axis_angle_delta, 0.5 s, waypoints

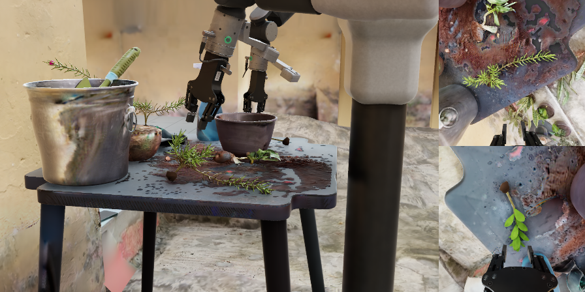R 309 -310 86, 11 1 -99, 62 78 8, 40. L 396 291 162, 31 -9 -95, -70 65 -30, 28. Camera 244 1334 323, 10 -97 -20, -99 -10 0

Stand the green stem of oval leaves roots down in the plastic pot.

right position: -0.5 1.0 -0.8; rotation: -0.55 0.08 0.83 9.0; gripper: 4.0
left position: -0.4 -0.5 -0.3; rotation: 0.46 0.36 -0.82 8.9; gripper: 2.7
